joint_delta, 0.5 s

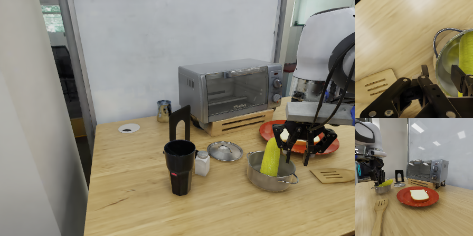R joints -2 -4 1 -151 -2 148 63, 427 -4 80, -2 0 -100, 89 46 -1, 37. Camera 308 528 407, 66 -63 -41, -70 -72 -3

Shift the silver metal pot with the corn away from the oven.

R499538500491492558507499
